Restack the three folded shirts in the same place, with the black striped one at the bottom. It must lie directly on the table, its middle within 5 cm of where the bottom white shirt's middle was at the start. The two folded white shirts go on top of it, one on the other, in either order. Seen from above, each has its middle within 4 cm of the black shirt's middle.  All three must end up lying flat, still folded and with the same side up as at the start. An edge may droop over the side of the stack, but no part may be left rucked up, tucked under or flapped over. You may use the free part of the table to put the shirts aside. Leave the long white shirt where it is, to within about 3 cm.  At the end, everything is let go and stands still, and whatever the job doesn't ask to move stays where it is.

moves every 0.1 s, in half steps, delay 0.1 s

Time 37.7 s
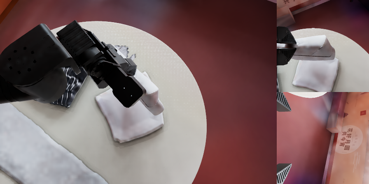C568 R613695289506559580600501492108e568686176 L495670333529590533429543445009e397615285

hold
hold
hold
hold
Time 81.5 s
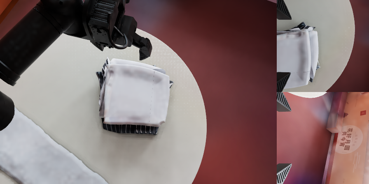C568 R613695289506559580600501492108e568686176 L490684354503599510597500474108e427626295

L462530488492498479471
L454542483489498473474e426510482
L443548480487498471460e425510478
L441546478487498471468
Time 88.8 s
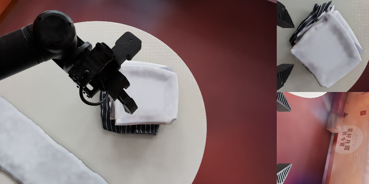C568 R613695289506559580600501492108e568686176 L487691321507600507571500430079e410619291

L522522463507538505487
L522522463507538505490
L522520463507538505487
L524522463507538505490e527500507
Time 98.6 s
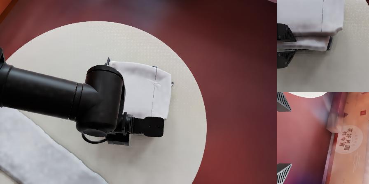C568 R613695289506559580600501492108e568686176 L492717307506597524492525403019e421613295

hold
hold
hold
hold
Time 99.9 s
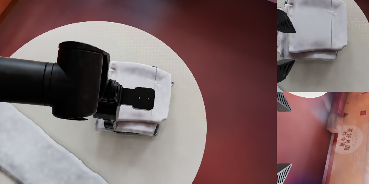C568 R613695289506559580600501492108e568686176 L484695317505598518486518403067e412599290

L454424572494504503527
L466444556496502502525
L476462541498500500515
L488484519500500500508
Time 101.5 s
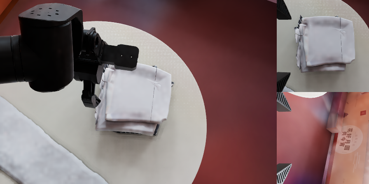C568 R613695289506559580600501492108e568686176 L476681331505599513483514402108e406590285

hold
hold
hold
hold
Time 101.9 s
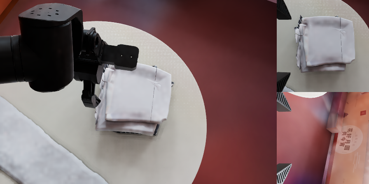C568 R613695289506559580600501492108e568686176 L476681331505599513483514402108e406590285

done
